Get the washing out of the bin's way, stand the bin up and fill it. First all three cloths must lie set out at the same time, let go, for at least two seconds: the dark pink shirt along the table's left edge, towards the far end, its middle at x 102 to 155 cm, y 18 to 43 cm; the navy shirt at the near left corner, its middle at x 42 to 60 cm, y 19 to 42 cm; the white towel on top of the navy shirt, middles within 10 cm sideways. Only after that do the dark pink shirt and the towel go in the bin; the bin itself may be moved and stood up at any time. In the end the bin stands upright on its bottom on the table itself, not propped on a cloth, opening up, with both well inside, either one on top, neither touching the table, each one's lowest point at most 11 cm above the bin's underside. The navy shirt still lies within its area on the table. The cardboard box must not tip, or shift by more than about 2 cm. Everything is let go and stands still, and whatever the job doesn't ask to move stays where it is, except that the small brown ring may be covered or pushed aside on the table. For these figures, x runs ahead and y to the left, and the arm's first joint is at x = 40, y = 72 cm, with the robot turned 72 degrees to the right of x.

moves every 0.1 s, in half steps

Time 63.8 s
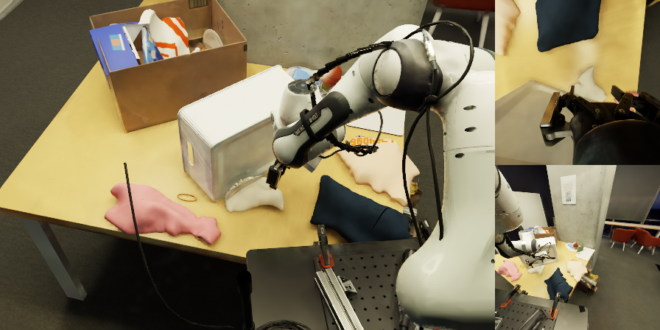C548 R521762470490599504451499413089e574616399

R475576529
R479566528
R483558527
R488550524
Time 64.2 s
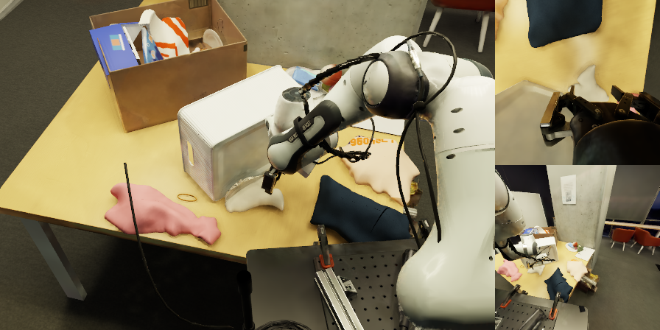C548 R518769472490599504451498413089e571623401

R491546522
R491542520
R491542519
R491542519
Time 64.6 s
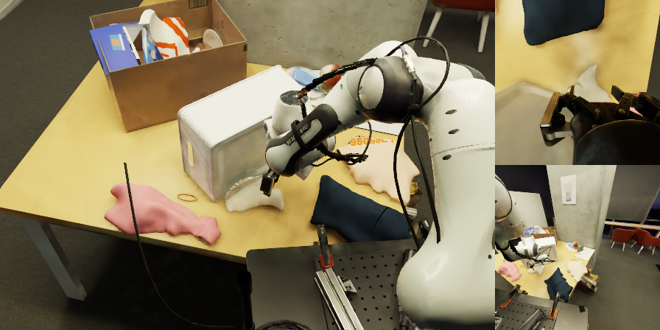C548 R517771472490599503451498413089e571626402

R492542517
R494536517
R494530517
R496526516
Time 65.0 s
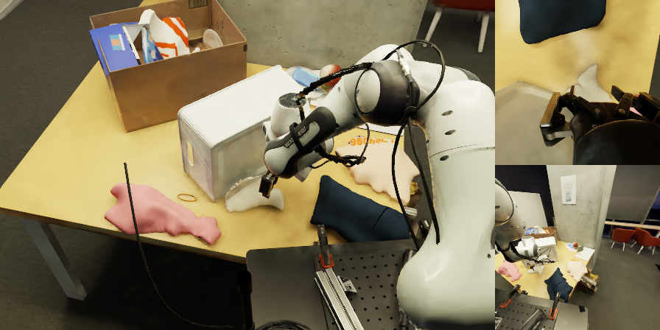C548 R516774473490599503451498413089e570628403

R498522516
R499522514
R499522514
R497522512
